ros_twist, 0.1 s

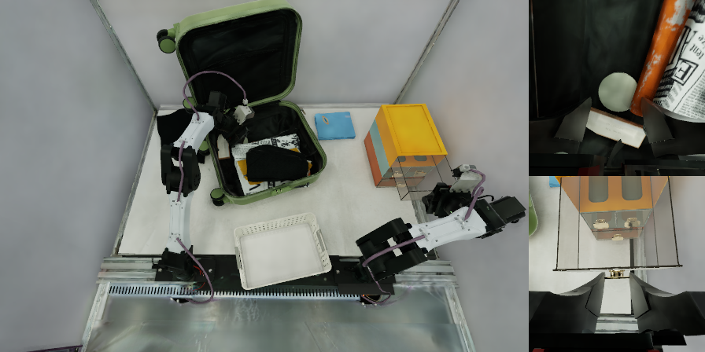R 191 -496 193, 84 2 -54, 1 -100 -2, 39. L 532 153 73, 33 -50 -80, -86 -50 -4, 83. Camera -161 2 956, 49 3 -87, 1 -100 -3

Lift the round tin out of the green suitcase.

right_twist: {linear: {x: 0.000, y: 0.000, z: 0.000}, angular: {x: 0.00, y: 0.00, z: 0.00}}
right_gripper: {position: 0.000}
left_twist: {linear: {x: 0.002, y: -0.008, z: -0.035}, angular: {x: 0.00, y: 0.00, z: 0.00}}
left_gripper: {position: 0.084}
